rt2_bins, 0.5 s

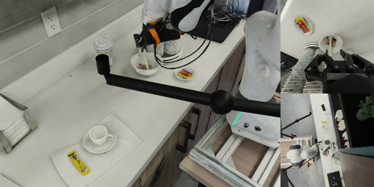R 465 21 148, 27 -18 -95, 51 86 -2, 56. Camera -125 732 729, 49 -55 -68, -75 -66 -2

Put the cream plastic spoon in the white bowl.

0 128 127 127 129 129 126 94
